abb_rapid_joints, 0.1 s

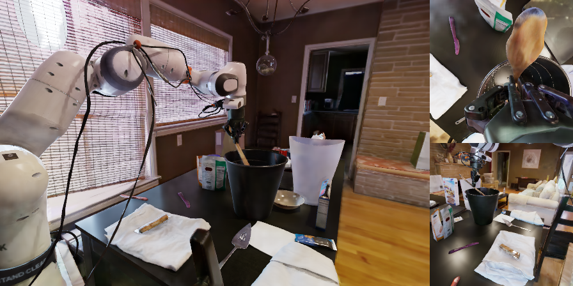R joints 9 35 -15 -69 15 112 106, 773 7 332, 16 10 -98, 92 -39 11, 13. Camera 12 -601 533, 70 68 -22, 70 -71 1
MoveAbsJ [8.8,35.0,-14.7,-69.1,15.1,112.1,105.8], vmax, fine, tool0;
g_MoveTo 12.7;

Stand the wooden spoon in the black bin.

MoveAbsJ [-2.6,40.2,-7.2,-71.3,34.0,121.3,94.9], vmax, fine, tool0;
g_MoveTo 0.0;
